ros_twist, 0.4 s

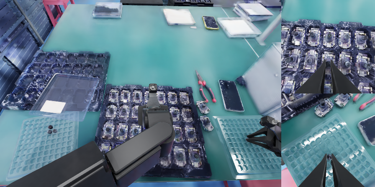R 453 -447 27, 27 42 -87, 84 -55 0, 12. L 566 -78 38, 58 1 -81, 2 -100 0, 12. Camera 330 -21 518, 55 -4 -83, -2 -100 3

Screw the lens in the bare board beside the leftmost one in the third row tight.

right_twist: {linear: {x: 0.000, y: 0.000, z: 0.000}, angular: {x: 0.00, y: 0.00, z: 0.00}}
right_gripper: {position: 0.006}
left_twist: {linear: {x: -0.008, y: 0.021, z: -0.023}, angular: {x: -0.01, y: -0.02, z: -0.53}}
left_gripper: {position: 0.007}
